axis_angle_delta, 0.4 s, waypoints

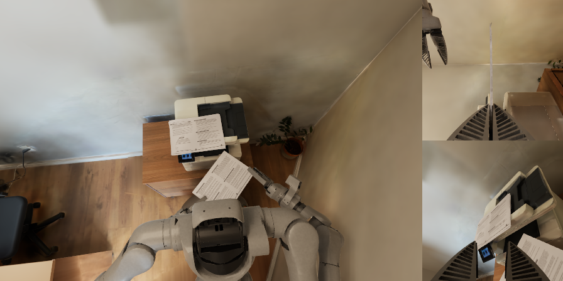R 236 -192 453, 77 57 -30, 10 -57 -81, 43. L 155 51 259, 57 -82 0, 0 0 -100, 1. Camera -5 8 1465, 38 -2 -93, -10 -100 -2

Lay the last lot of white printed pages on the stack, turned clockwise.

right position: -3.0 2.9 0.6; rotation: 0.93 0.27 0.25 20.9; gripper: 4.6
left position: 2.9 2.6 10.5; rotation: 0.02 -0.02 -1.00 12.1; gripper: 0.0
